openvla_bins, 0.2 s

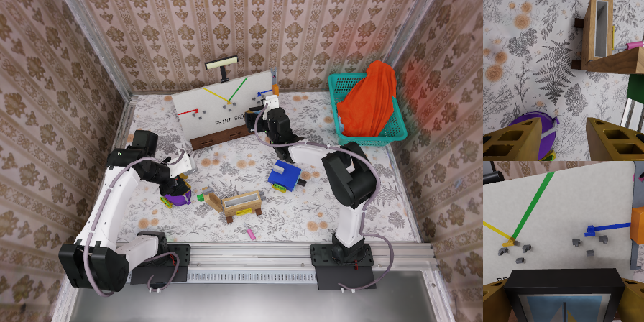R 68 -185 993, -33 -64 69, 95 -21 25, 76. L -175 67 843, 56 28 78, 34 78 -52, 34. Camera 949, -3 -49 -87

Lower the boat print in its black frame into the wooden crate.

125 146 122 125 116 139 180 138 120 140 129 140 120 94
